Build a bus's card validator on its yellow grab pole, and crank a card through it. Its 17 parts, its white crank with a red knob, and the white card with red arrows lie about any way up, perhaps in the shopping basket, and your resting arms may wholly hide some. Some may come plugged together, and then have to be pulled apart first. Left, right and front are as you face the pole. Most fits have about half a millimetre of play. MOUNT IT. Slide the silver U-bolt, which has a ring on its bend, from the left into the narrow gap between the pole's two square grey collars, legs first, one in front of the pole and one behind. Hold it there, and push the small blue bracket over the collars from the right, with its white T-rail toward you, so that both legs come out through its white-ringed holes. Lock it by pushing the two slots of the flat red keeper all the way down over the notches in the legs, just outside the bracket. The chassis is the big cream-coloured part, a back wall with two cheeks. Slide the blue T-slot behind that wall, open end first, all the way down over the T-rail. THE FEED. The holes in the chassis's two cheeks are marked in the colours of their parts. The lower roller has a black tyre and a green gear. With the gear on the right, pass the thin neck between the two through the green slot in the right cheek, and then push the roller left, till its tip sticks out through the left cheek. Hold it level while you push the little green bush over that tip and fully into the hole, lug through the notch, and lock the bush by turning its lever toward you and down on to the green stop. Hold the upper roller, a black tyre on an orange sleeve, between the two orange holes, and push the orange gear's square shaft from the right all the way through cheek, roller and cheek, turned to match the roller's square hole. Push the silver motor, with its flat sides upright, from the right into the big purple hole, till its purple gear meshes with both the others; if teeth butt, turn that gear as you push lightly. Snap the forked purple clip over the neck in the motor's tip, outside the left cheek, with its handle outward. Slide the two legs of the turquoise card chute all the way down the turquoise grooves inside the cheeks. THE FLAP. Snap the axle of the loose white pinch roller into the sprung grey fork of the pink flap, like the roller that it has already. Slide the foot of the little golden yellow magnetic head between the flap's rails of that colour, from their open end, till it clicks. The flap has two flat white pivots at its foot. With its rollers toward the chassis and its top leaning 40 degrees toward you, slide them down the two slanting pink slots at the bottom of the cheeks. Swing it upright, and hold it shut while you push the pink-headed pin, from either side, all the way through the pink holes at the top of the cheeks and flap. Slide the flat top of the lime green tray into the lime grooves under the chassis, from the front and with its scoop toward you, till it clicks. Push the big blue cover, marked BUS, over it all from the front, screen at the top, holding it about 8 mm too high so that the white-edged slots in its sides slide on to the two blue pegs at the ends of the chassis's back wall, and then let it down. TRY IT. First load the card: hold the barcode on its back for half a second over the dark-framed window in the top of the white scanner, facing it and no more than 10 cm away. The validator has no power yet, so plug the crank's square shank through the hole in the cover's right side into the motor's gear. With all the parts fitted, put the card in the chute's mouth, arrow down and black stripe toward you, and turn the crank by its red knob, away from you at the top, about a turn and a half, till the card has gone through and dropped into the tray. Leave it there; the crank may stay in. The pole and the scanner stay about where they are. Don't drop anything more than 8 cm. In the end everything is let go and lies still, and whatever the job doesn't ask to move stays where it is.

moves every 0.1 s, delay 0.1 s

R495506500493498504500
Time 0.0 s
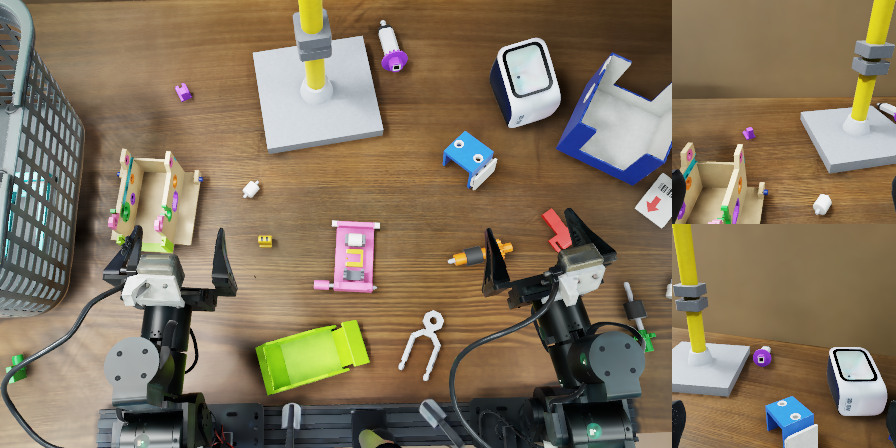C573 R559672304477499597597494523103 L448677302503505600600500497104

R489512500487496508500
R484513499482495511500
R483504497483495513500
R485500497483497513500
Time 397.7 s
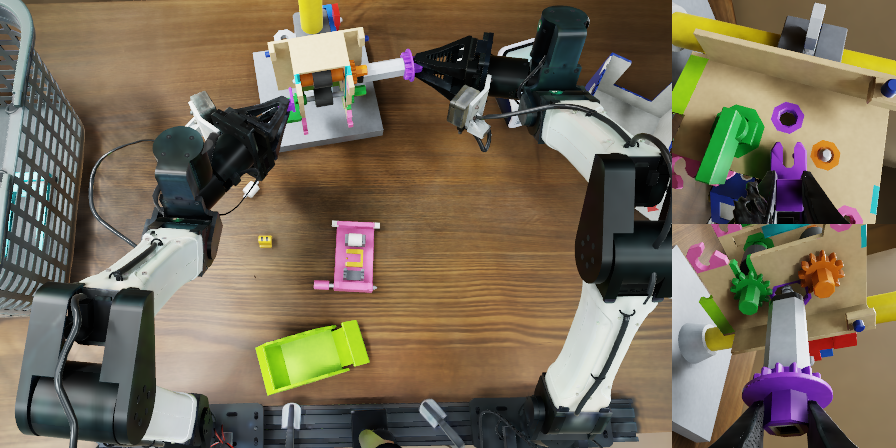C573 R525681363403511522495403524022 L480679349558518579496403525011

R495499503
R495499503
R495498503
R497498503
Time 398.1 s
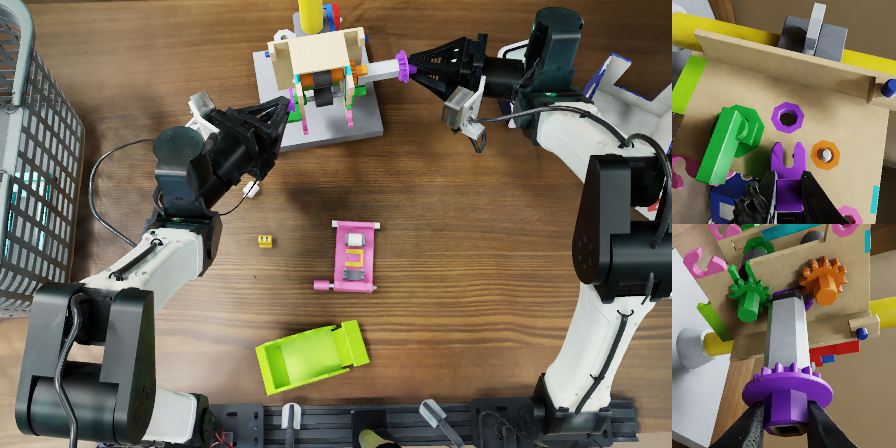C573 R523681363403511522495403524022 L480679349558518579496403525011

R499499503
R500500504
R501500504
R500500504
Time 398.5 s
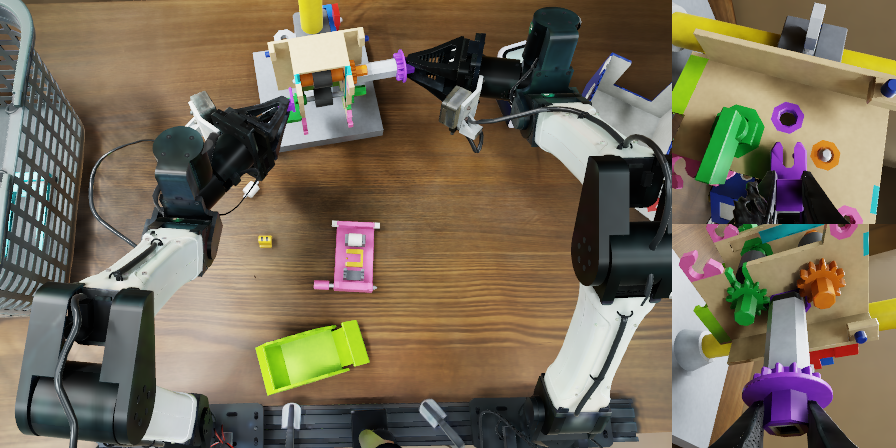C573 R523681363403511522495403524022 L480679349558518579496403525011

R501500503
R501500502
hold
hold
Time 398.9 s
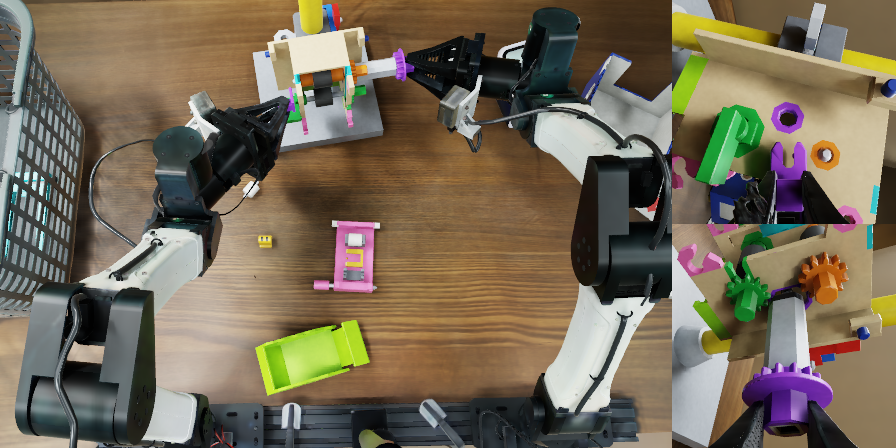C573 R523681363404511524494403524022 L480679349558518579496403525011

hold
hold
hold
hold
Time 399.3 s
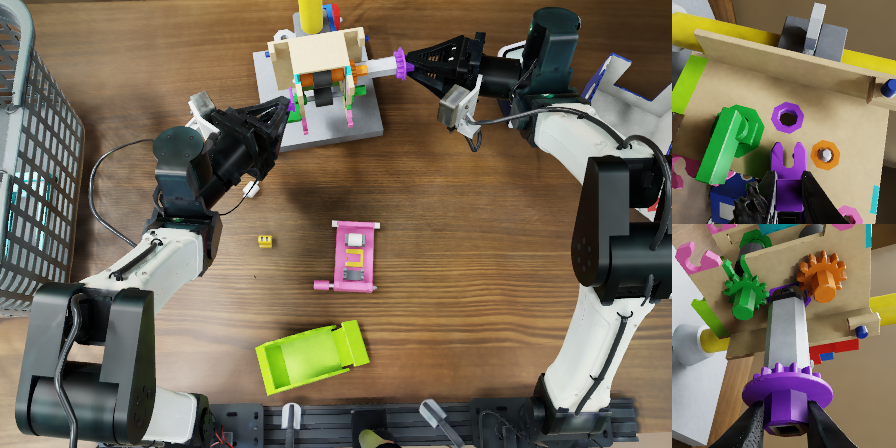C573 R523681364404511524494403524022 L480679349558518579496403525011

hold
R499500500
R498499500
R496500499
R495500499
R494500499
R495500499
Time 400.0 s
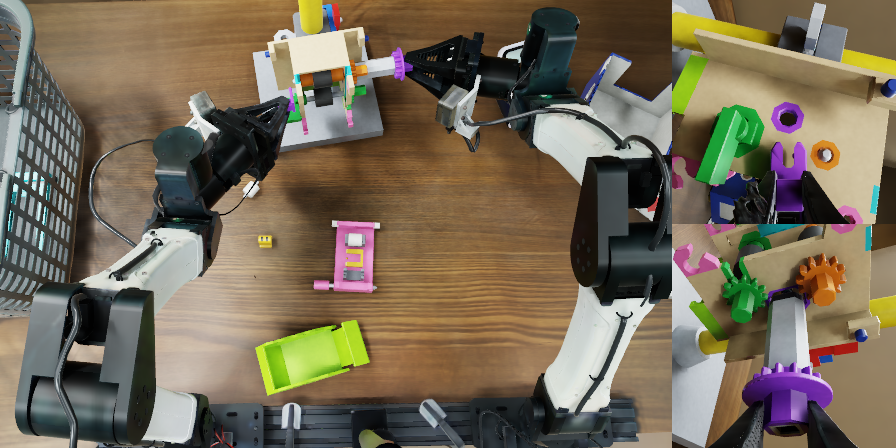C573 R522681363404511524495403523022 L480679349558518579496403525011

R495500500
R494500500
R493501499
R493501499
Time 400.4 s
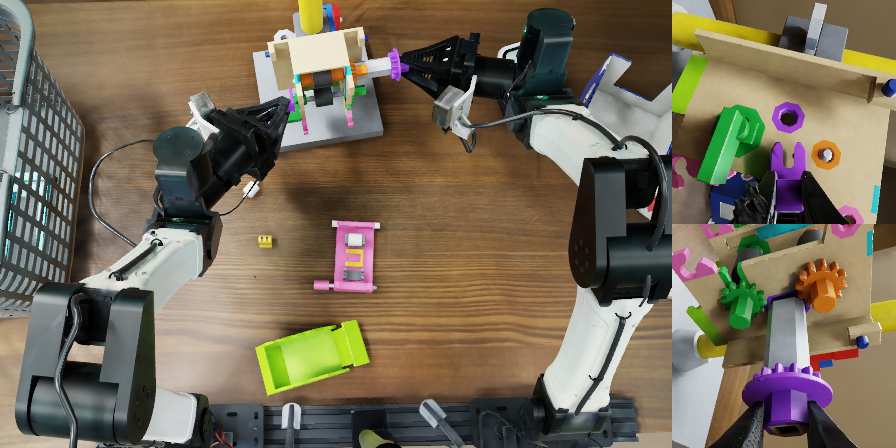C573 R520681363403511524495403523022 L480679349558518579496403525011

R495501500
R497501500
hold
hold
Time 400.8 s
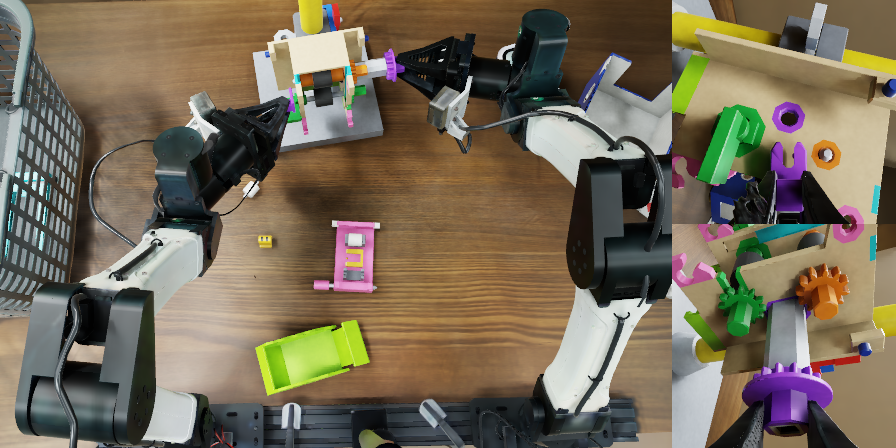C573 R519681363404511524495403523022 L480679349558518579496403525011

hold
R496501500
R493501499
R489501499
R487501498
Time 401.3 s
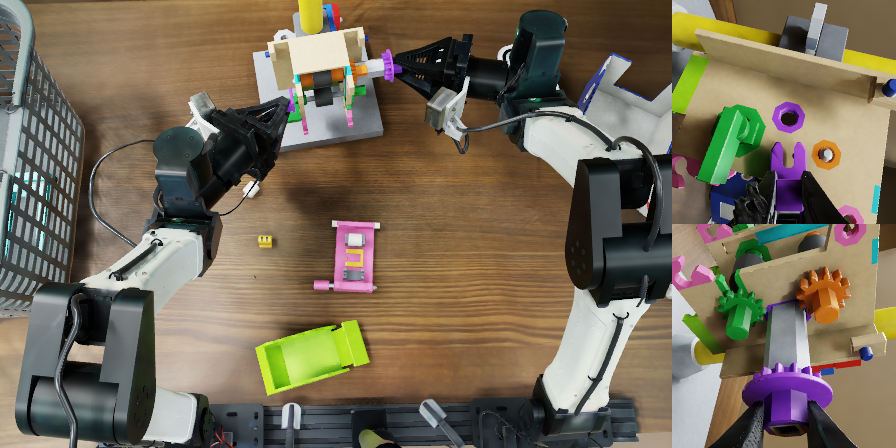C573 R517681363403511524494403523022 L480679349558518579496403525011

R488501498
R489501498
R491501499
R492501499
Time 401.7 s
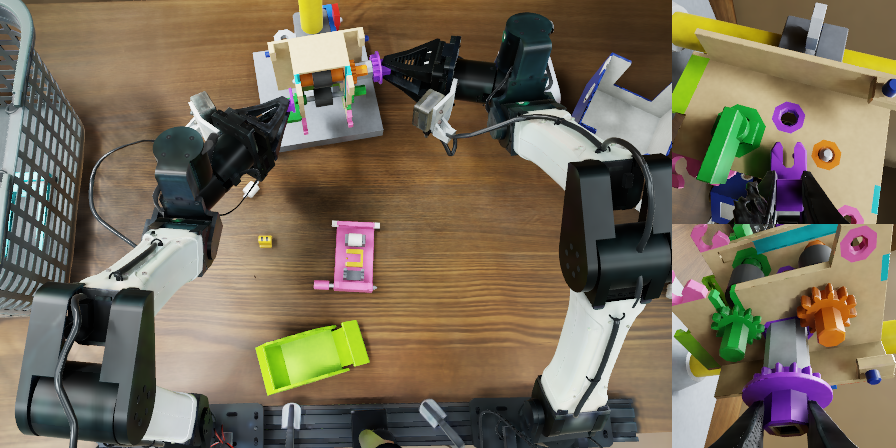C573 R513681362404511524494403523022 L480679349558518579496403525011

R492501499
R494501499
R495501499
R495501499
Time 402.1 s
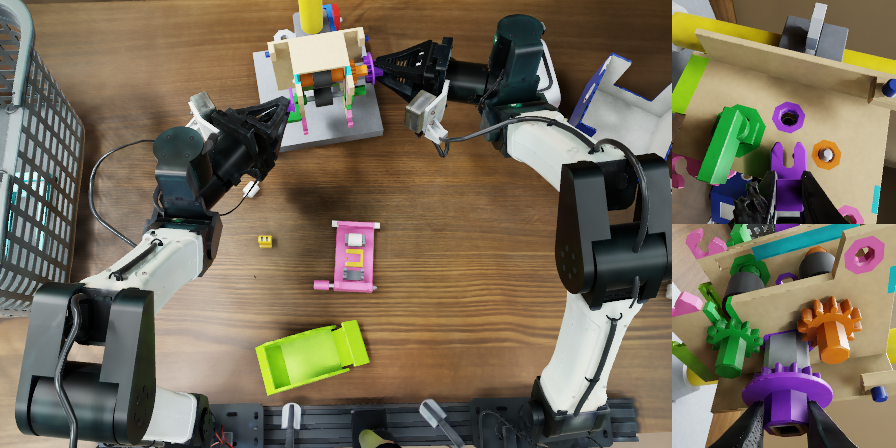C573 R511681361404511524494403523022 L480679349558518579496403525011

R496501499
R497501500
hold
hold
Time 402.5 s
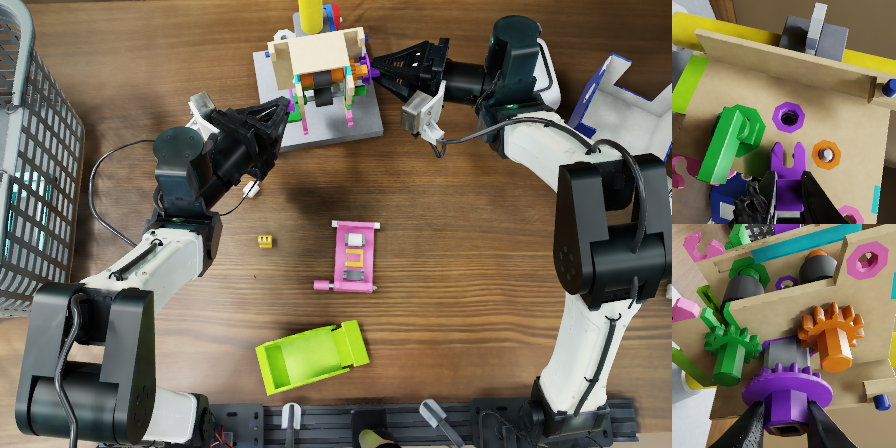C573 R510681361404511524494403524022 L480679349558518579496403525011

hold
R498501500
R497501500
R496502500
R496502500
R496502500
R496502500
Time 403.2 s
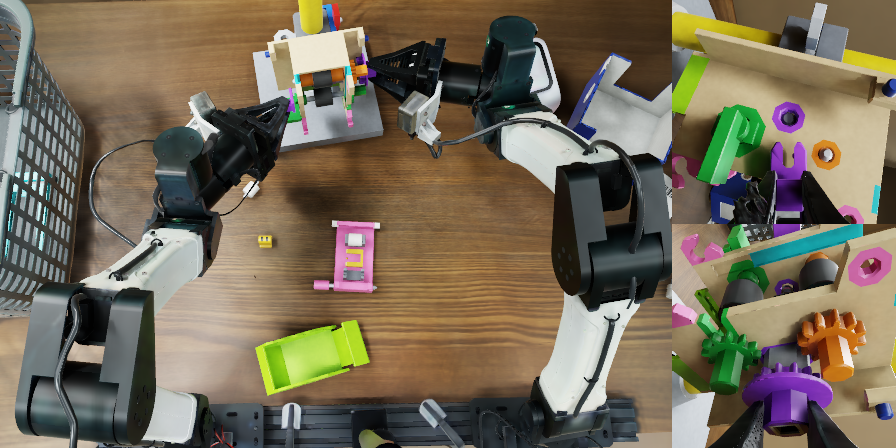C573 R509681361404511524494403523022 L480679349558518579496403525011

R496502500
R494502500
R493502499
R494502500
